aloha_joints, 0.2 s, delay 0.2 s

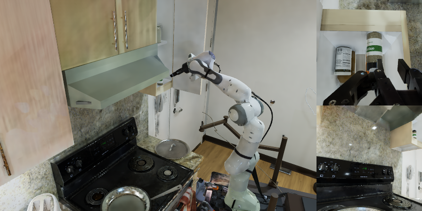R joints -35 -9 -4 -91 29 133 -36, 554 -370 756, 81 -19 -55, 24 97 2, 29. Camera 81 1318 1340, 30 -85 -43, -94 -33 0
[-0.614, -0.156, -0.070, -1.593, 0.507, 2.318, -0.633, 0.33]

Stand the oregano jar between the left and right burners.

[-0.611, 0.011, -0.072, -1.378, 0.464, 2.283, -0.578, 0.33]
